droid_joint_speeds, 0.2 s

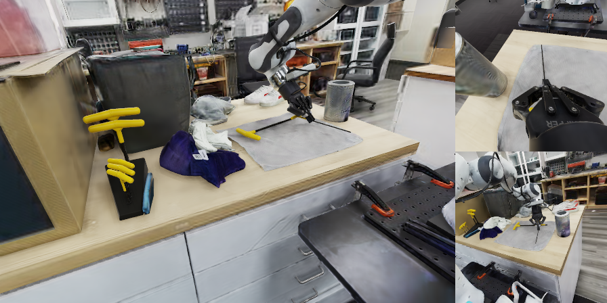R joints 4 57 -5 -69 -11 85 -12, 559 -61 43, -65 -27 -71, -29 95 -10, 4. Camera -104 561 374, 82 -33 -47, -40 -91 -6

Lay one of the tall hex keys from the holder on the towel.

[-0.01, 0.02, 0.01, 0.03, -0.01, -0.02, 0.00, 1.00]
